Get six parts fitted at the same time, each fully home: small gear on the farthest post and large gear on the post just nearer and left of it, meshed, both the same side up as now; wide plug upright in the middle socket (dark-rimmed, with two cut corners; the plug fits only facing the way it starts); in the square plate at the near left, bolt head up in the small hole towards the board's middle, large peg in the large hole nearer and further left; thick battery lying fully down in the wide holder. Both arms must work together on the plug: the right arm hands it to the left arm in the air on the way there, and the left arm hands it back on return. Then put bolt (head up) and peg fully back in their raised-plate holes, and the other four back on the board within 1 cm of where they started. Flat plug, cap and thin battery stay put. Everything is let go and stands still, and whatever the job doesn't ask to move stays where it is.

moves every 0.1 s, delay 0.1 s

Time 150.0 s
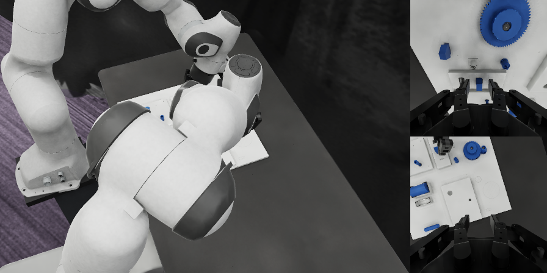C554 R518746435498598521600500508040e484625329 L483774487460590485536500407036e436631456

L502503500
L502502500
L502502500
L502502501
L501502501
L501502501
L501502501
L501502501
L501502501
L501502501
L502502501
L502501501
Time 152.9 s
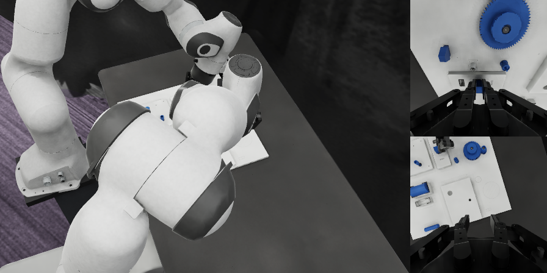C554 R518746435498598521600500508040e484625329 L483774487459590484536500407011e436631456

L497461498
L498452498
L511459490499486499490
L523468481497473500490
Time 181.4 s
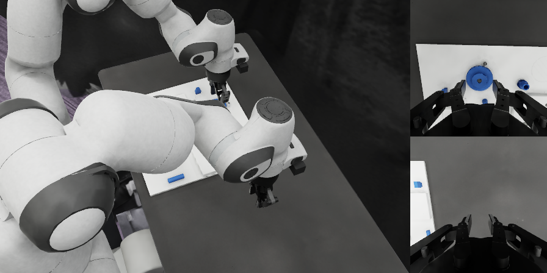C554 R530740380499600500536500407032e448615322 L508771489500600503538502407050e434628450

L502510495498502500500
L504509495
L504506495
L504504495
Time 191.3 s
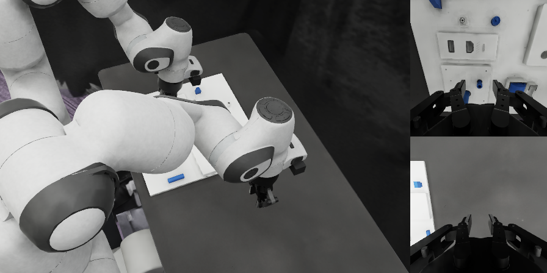C554 R530740380499600500536500407032e448615322 L466770475484599495539502408050e414618442

L491510493499503499500
L492511494498503500500
L493510494498503500500
L493506494498503500500
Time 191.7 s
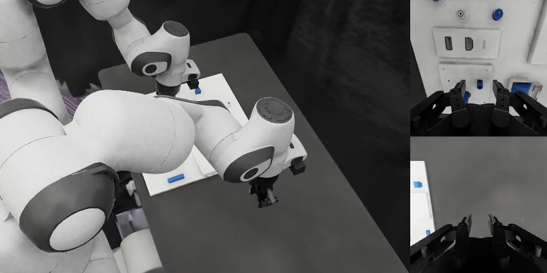C554 R530740380499600500536500407032e448615322 L465773474484599495539502408050e415618443

L494502495498503499500
L495499495499503499500
L495498495
L495498495
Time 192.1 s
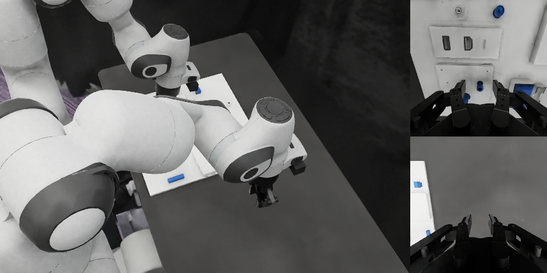C554 R530740380499600500536500407032e448615322 L465775474484599495538502408050e417619444

L494498495
L494498495
L496497496
L497496497
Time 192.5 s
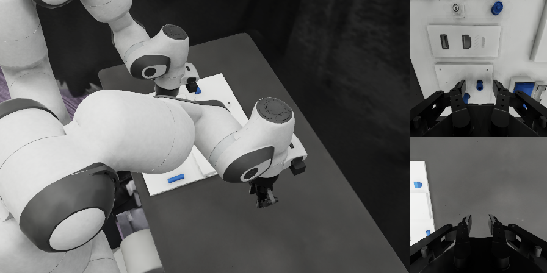C554 R530740380499600500536500407032e448615322 L464775474483598495536501407050e417619444

L499496498
L500496498
L501497499
L501499499
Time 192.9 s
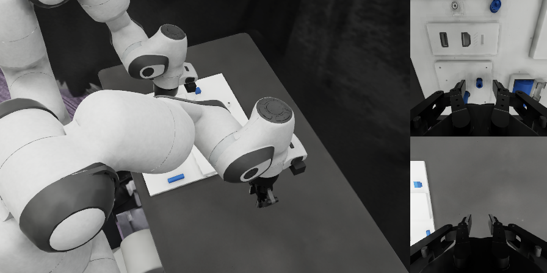C554 R530740380499600500536500407032e448615322 L463774473484599495535501406050e416619443

hold
hold
hold
hold
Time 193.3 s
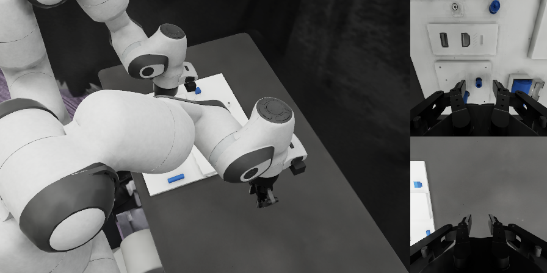C554 R530740380499600500536500407032e448615322 L464774473485599495536501407050e415618443

L500501500499500501460
L500501500499500501460
L500501500499500501460
L500501500500500501462
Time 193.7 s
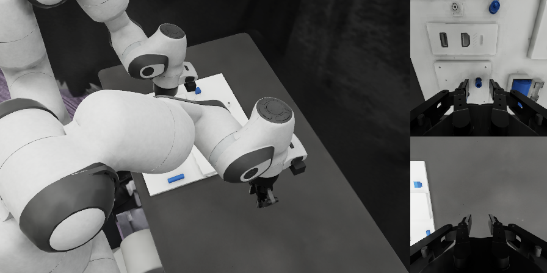C554 R530740380499600500536500407032e448615322 L464774473485599494536500407038e415618443

L499501500500500501471
L499501500500500501480
L500501500500500501488
L500501500500500501488
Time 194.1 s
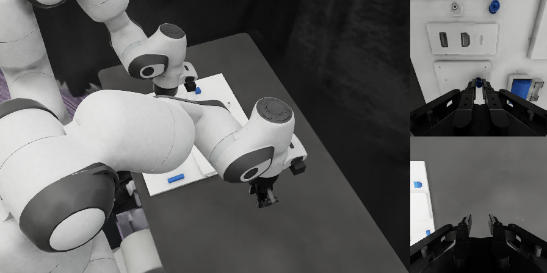C554 R530740380499600500536500407032e448615322 L464774473485599494536500407011e415618443

L499496500500500501488
L497491499
L497485499
L497480499
L497475499
L498472499
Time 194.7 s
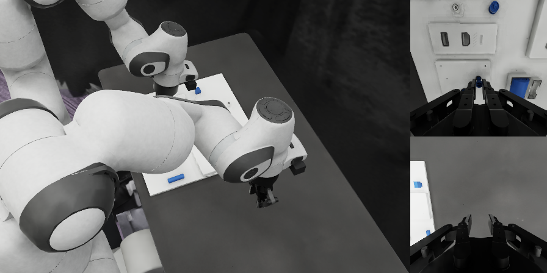C554 R530740380499600500536500407032e448615322 L464772473483598493536500407011e413618442

L506469495
L514468492501500500490
L532474483501500502490
L547482474501499503490
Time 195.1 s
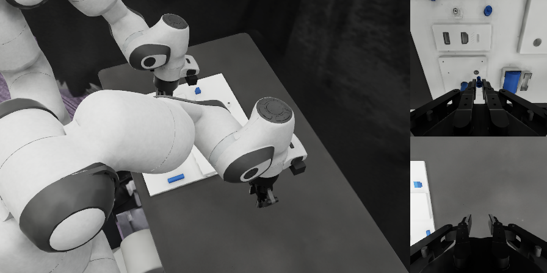C554 R530740380499600500536500407032e448615322 L465765471482598493535499406011e408616439

L559490467501498505490
L565497464501498506490
L568502465500497507490
L569506467500497507490
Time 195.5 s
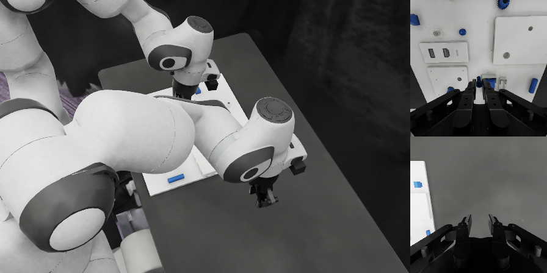C554 R530740380499600500536500407032e448615322 L480760461478597493533501406011e412617437

L568507469500497507490
L568507469500497507490
L561508473500496506490
L555508476500496506490
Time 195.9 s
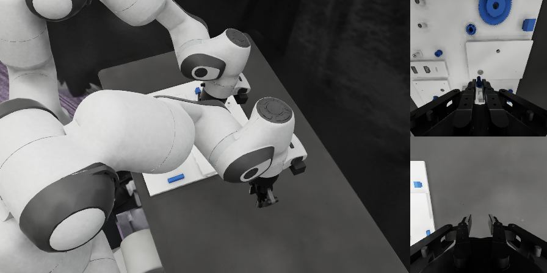C554 R530740380499600500536500407032e448615322 L497760451472596493533503405011e426622438

L540513485500496504490
L527517492500496503490
L516518498500496502490
L509517500500496501490
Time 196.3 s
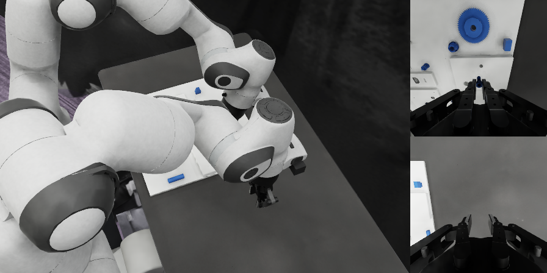C554 R530740380499600500536500407032e448615322 L508764445468594493533504406011e437627438

L507513501501496500490
L508510501501497499490
L509506501501497498490
L509504502501497498490
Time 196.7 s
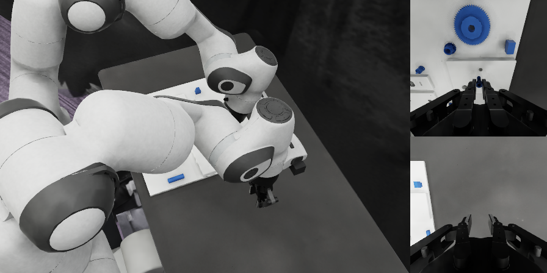C554 R530740380499600500536500407032e448615322 L507768445466594492533504406011e440629439

L509502502501497497490
L509502502501497497490
L509502502501497497490
L509502502501497497490
L508502501501497498490
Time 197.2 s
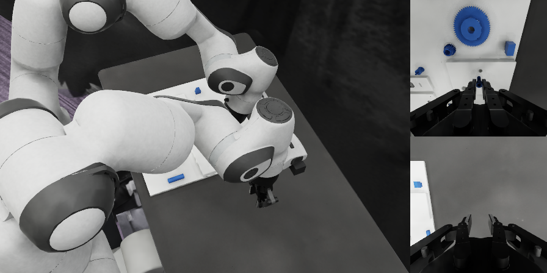C554 R530740380499600500536500407032e448615322 L508768445466594492533504406011e440630439

L505501501
L503501500
hold
hold
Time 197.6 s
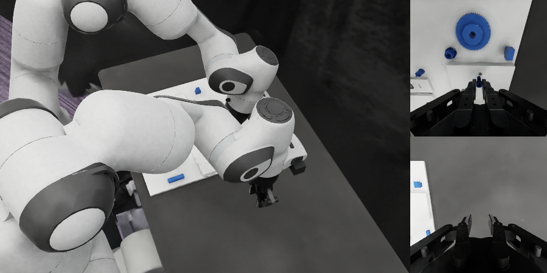C554 R530740380499600500536500407032e448615322 L510768445468594492535504406011e441630439

hold
hold
hold
hold
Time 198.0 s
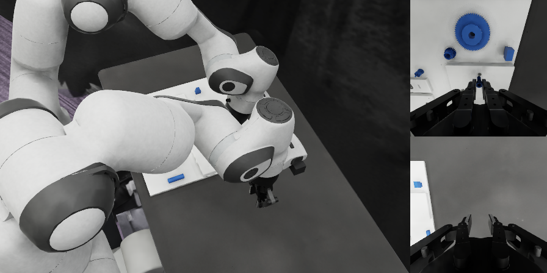C554 R530740380499600500536500407032e448615322 L510769445468594492536504407011e441630439

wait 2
L500502500
L500504500
L500506500
L500508500
L500508500
L501508500
L501507502
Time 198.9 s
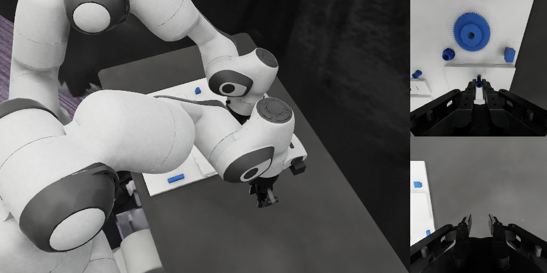C554 R530740380499600500536500407032e448615322 L510770445468594492536504407011e442631440

L502506503
L502507500
L503507498
L502507500
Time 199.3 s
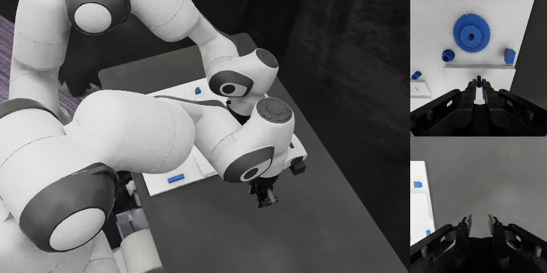C554 R530740380499600500536500407032e448615322 L510771445468594492536504407011e442631440

L502506503
L502505501
L503503498
L504502500
